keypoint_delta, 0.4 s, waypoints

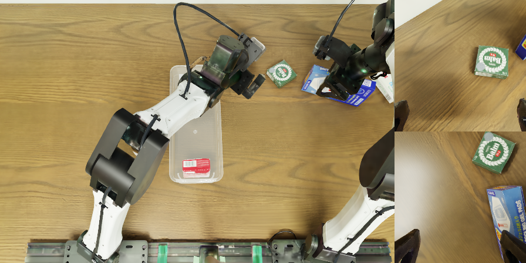R 322 721 371, -30 95 12, 55 7 83, 70. L 136 774 444, 56 60 58, 70 3 -71, 94. Camera 893, 1 95 32, 100 -1 0

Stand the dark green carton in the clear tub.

R559515525502499499465488509 L552537516510499458534503490
